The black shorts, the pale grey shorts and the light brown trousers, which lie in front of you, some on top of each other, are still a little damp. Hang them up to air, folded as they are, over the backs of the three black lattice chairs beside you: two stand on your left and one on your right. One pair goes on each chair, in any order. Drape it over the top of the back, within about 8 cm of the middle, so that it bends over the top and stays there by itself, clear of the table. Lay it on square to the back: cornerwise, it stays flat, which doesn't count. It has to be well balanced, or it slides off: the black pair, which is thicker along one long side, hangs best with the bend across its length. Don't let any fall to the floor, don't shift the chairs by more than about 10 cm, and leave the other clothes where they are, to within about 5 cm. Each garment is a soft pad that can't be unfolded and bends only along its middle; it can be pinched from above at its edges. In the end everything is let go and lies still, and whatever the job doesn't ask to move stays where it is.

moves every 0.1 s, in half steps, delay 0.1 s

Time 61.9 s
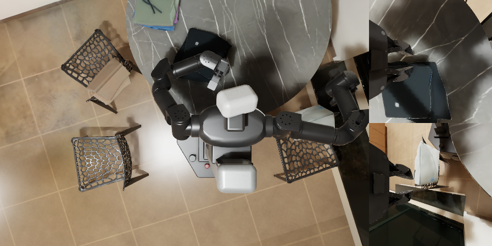C592 R706976268520592466592494539037e673869234 L538990319505600508411501545037e458917295

L496508504
L496508506
L498508504
L498508502
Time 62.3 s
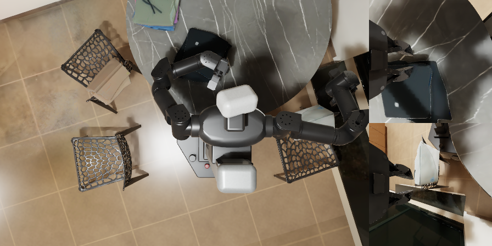C592 R706976268520592466592494539037e673869234 L538991320505600508411501545037e458916295

L498510500
L498510500
L498510500
L500508502
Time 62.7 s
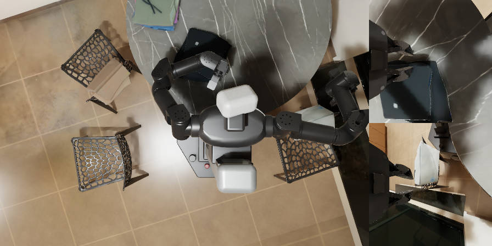C592 R706976268520592466592494539037e673869234 L538993320505600508411501545037e458916295

L500508502
L500508502
L498510500
L500500500
